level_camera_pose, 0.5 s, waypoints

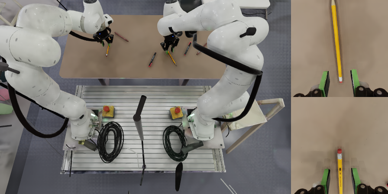R 182 934 721, 10 97 -24, 91 0 41, 34. L -280 897 750, 0 100 1, 100 0 -6, 34. Camera 960, 0 93 36, 100 0 0
R545734430510597476591500541034 L430724438500600501600500494034

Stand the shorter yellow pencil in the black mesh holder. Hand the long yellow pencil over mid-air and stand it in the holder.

R545737430510597476591500541034
